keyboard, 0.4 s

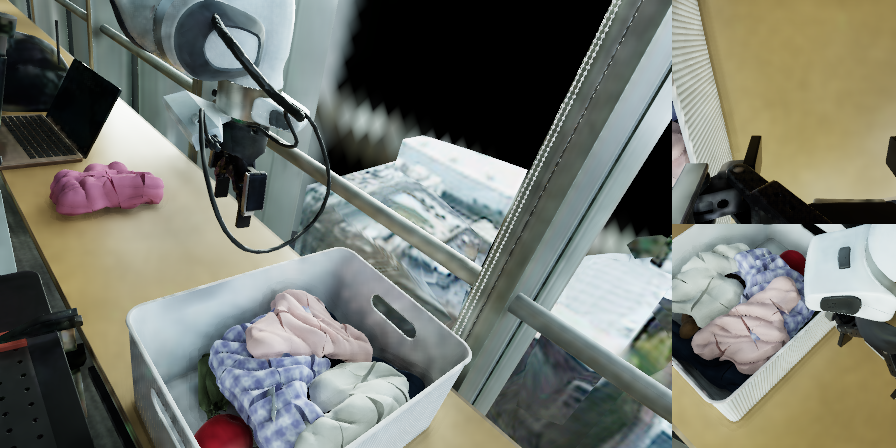R -96 356 613, -3 100 2, -56 -4 83, 88. Camera 554, 11 48 87, 97 -22 0

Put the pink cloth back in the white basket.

> a42 f4 w41 e2
